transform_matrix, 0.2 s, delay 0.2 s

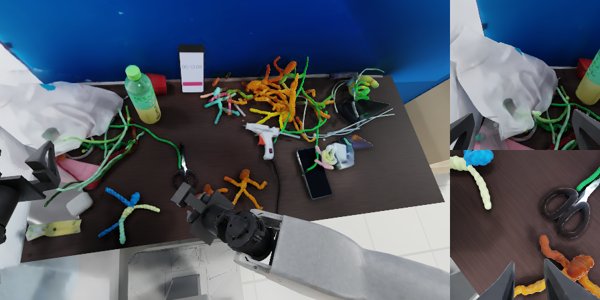R 314 -63 60, 34 44 -83, 77 -64 -2, 27. L 443 239 204, 93 -1 -37, 0 -100 3, 89. Camera 272 -61 626, 31 -16 -94, -13 -98 13
right matrix: 0.540 0.767 0.345 0.314 0.632 -0.641 0.435 -0.063 0.555 -0.017 -0.832 0.060; gripper: 0.027
left matrix: 0.367 -0.001 0.930 0.443 0.028 -1.000 -0.012 0.239 0.930 0.031 -0.366 0.204; gripper: 0.089

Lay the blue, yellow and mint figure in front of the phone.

right matrix: 0.447 0.844 0.295 0.322 0.694 -0.536 0.480 -0.011 0.563 -0.010 -0.826 0.060; gripper: 0.029
left gripper: 0.090
